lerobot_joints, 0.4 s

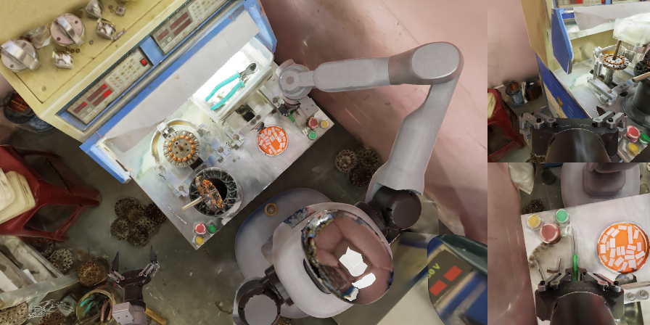R joints -122 -42 76 109 -5 35 -59, 388 -216 18, -7 1 -100, 2 100 1, 13. L joints 137 -50 -111 -124 -58 29 45, 295 438 167, 75 -32 -58, -39 -92 0, 101. Camera 189 106 1344, 11 -7 -99, -57 -82 -1
{"right_j1.pos": -122.1, "right_j2.pos": -42.4, "right_j3.pos": 76.3, "right_j4.pos": 108.6, "right_j5.pos": -5.3, "right_j6.pos": 34.9, "right_j7.pos": -59.3, "right_grip.pos": 13, "left_j1.pos": 137.1, "left_j2.pos": -50.2, "left_j3.pos": -110.7, "left_j4.pos": -123.6, "left_j5.pos": -57.6, "left_j6.pos": 29.2, "left_j7.pos": 45.5, "left_grip.pos": 100}

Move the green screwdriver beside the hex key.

{"right_j1.pos": -122.6, "right_j2.pos": -42.5, "right_j3.pos": 76.2, "right_j4.pos": 108.3, "right_j5.pos": -5.7, "right_j6.pos": 34.9, "right_j7.pos": -59.0, "right_grip.pos": 24, "left_j1.pos": 137.1, "left_j2.pos": -50.2, "left_j3.pos": -110.7, "left_j4.pos": -123.6, "left_j5.pos": -57.6, "left_j6.pos": 29.2, "left_j7.pos": 45.5, "left_grip.pos": 100}
